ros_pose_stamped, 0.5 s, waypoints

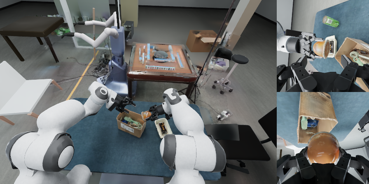R 518 -121 264, -9 81 -58, -99 0 16, 65. L 514 2 345, -9 -80 -59, -18 60 -78, 78. Camera -46 -66 1125, 69 2 -73, 6 -100 3
right_pose: {position: {x: 0.5183, y: -0.1214, z: 0.2642}, orientation: {x: -0.601, y: 0.655, z: 0.371, w: 0.268}}
right_gripper: {position: 0.0646}
left_pose: {position: {x: 0.5137, y: 0.0015, z: 0.3452}, orientation: {x: 0.061, y: -0.891, z: 0.443, w: 0.079}}
left_gripper: {position: 0.0779}

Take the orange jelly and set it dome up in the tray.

right_pose: {position: {x: 0.5351, y: -0.2219, z: 0.2018}, orientation: {x: -0.665, y: 0.723, z: 0.151, w: 0.106}}
right_gripper: {position: 0.0244}
left_pose: {position: {x: 0.5141, y: -0.0001, z: 0.3458}, orientation: {x: 0.063, y: -0.889, z: 0.446, w: 0.081}}
left_gripper: {position: 0.0783}
